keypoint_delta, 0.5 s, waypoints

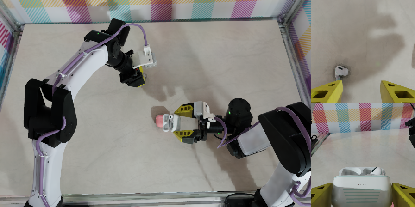R 63 710 264, -99 8 7, 7 4 100, 60. L -56 741 454, 51 86 7, 19 -4 -98, 39. Camera 812, -1 91 42, 100 1 0

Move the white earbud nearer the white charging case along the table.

R509497490503499536495493455 L490513518498505507487503514
